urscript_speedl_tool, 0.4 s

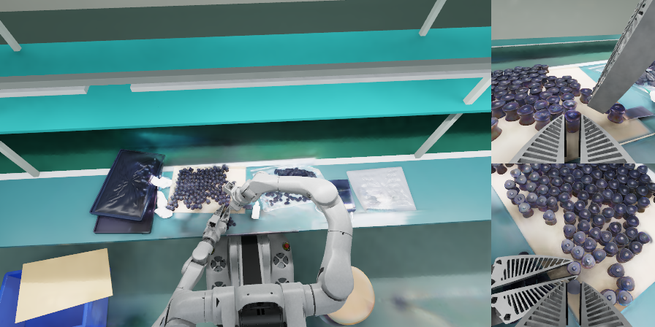R -79 1357 600, -29 93 21, 59 0 81, 16. L -112 1401 607, 30 34 89, 95 0 -32, 18. Camera 1421, 0 84 54, 100 0 0

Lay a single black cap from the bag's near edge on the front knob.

speedl(in_tool([0.036, 0.001, 0.023, -0.01, 0.00, 0.05]), a=5) # right
rq_move(226) # right
speedl(in_tool([0.000, 0.000, 0.000, 0.00, 0.00, 0.00]), a=5) # left
rq_move(224) # left
